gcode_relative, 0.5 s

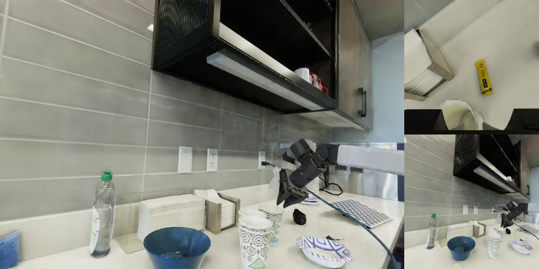R 575 -76 131, 75 -12 -65, -42 -85 -32, 25. Camera 166 585 311, 81 -58 7, -58 -81 6

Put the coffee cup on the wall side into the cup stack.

G91 G1 X-0.4 Y1.1 Z-0.7 A0.0 B0.0 C0.0 S25.5
